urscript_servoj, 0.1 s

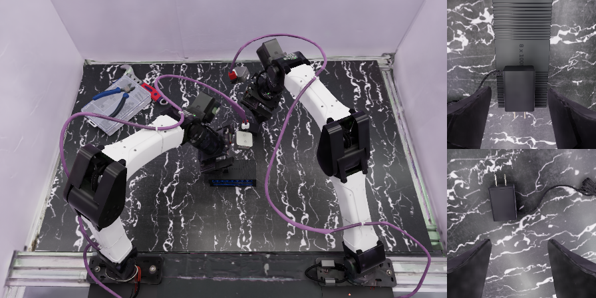R joints 24 134 127 -63 -16 -41, 459 -74 96, 18 38 -91, 92 -38 2, 61. L joints -33 100 75 -44 27 50, 281 51 93, 0 -56 -83, -100 -1 1, 61. Camera -171 13 959, 50 3 -87, 1 -100 -3
servoj([0.4161, 2.3418, 2.2129, -1.0955, -0.2872, -0.7081]) # right
rq_move(74) # right
servoj([-0.5831, 1.7486, 1.3006, -0.7708, 0.4761, 0.8758]) # left
rq_move(75) # left

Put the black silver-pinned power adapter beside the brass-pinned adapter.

servoj([0.4754, 2.4316, 2.3109, -1.1336, -0.3025, -0.7108]) # right
rq_move(75) # right
servoj([-0.5518, 1.7033, 1.4181, -0.9248, 0.4740, 0.8747]) # left
rq_move(74) # left
